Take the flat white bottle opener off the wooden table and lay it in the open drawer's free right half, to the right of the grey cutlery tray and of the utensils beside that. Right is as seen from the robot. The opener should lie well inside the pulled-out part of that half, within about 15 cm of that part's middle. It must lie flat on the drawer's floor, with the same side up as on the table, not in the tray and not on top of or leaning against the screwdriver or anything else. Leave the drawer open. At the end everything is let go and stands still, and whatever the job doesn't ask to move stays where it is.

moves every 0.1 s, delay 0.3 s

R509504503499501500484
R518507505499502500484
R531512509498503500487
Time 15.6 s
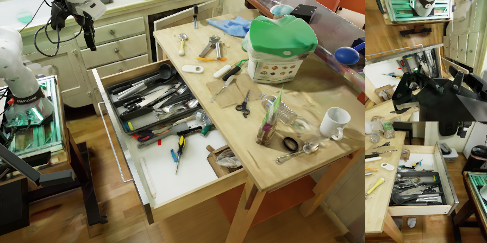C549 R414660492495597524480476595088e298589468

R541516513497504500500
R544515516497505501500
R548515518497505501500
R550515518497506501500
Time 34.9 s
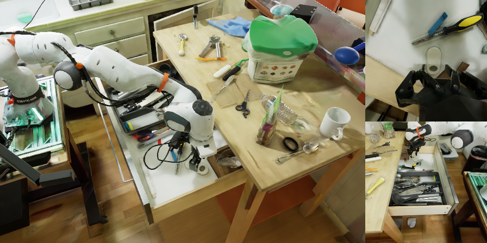C549 R518755414502600499547500588069e408661458

R470440510502498504500
R465442512502498504500
R464450512502498504500
R465457512501498503500
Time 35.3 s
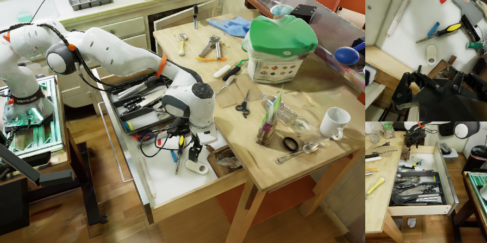C549 R518736414503600499549500587088e407645460

R472473510501497503500
R480486508500497503500
R488496505499497502500
R494501502499497502500
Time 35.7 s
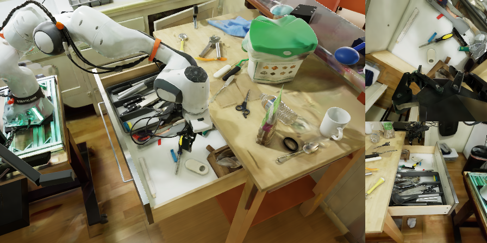C549 R511721416502600500549499587088e403629463

R498501501498496501500
R500500499498496501500
R502498499498497500500
R502498500
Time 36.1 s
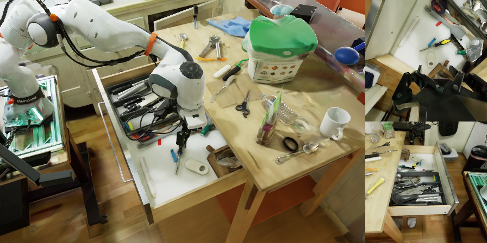C549 R507719418500600502549498587088e400624465

R502498500
R501498500
hold
hold
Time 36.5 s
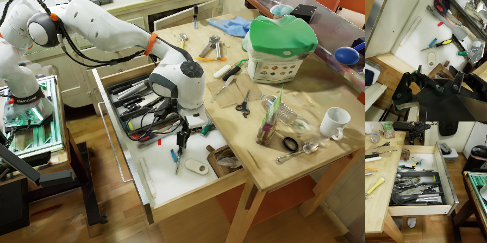C549 R507719417499600500547500588088e400623465

hold
hold
hold
hold
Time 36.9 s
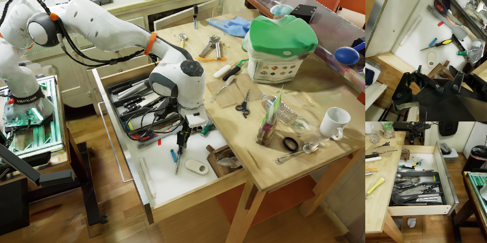C549 R507719418500600500547500588088e400623465

hold
hold
hold
hold
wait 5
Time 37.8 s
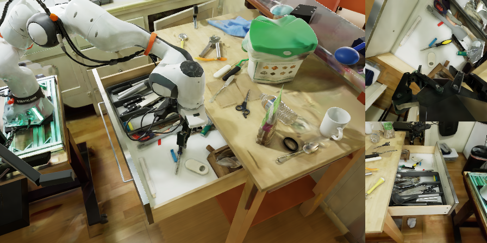C549 R507719417500600500547500588088e400623465

hold
hold
hold
hold
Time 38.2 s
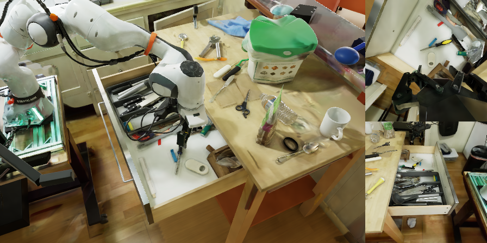C549 R507719418500600500547500588088e400623465

done
